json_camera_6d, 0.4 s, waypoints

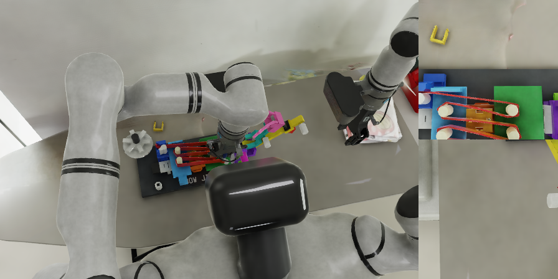R 326 -15 845, 1 48 88, -22 -86 47, 36. L 36 32 842, -5 32 95, 98 -19 11, 13. Camera 870, 0 -48 -88
{"right": {"position": [0.326, -0.015, 0.845], "rotation": [-0.975, 0.197, -0.100, -0.221, -0.857, 0.466], "gripper": 0.036}, "left": {"position": [0.036, 0.032, 0.842], "rotation": [-0.215, -0.929, 0.301, 0.975, -0.189, 0.114], "gripper": 0.013}}

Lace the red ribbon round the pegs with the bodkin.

{"right": {"position": [0.326, -0.015, 0.845], "rotation": [-0.976, 0.196, -0.099, -0.220, -0.857, 0.467], "gripper": 0.035}, "left": {"position": [0.040, 0.033, 0.841], "rotation": [-0.210, -0.929, 0.304, 0.977, -0.187, 0.103], "gripper": 0.000}}
